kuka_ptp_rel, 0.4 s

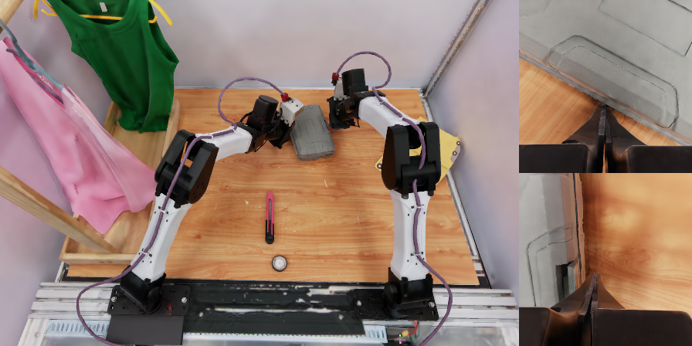R joints 8 135 108 -29 -7 2, 549 -200 31, 53 21 -82, 17 -98 -14, 0. L joints -32 140 102 4 16 10, 513 -56 22, 52 -64 -56, -77 -64 1, 0. Camera -118 11 854, 51 3 -86, 2 -100 -2

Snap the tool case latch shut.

R: PTP_REL {A1 -0.01, A2 -0.08, A3 -0.09, A4 0.05, A5 0.00, A6 0.01}
L: PTP_REL {A1 -0.06, A2 0.02, A3 0.01, A4 0.12, A5 -0.07, A6 -0.05}
